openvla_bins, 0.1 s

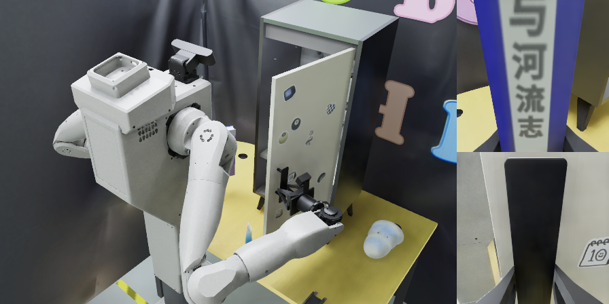R 187 127 1499, -60 -40 69, 80 -34 50, 31. L -100 32 2108, 95 -17 26, 31 54 -78, 36. Camera 1461, 0 -83 -56

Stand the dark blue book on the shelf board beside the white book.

128 128 128 128 128 128 0 135 126 106 129 141 137 0
